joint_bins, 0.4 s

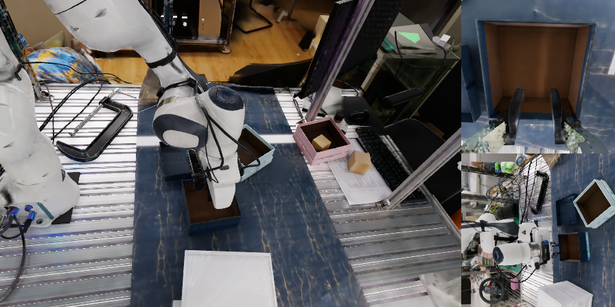R joints 14 1 -25 -149 1 149 26, 433 -86 113, 0 2 -100, 12 -99 -2, 28. Camera 317 -508 773, 22 63 -74, 97 -17 15

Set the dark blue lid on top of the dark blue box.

135 118 140 116 124 130 150 88
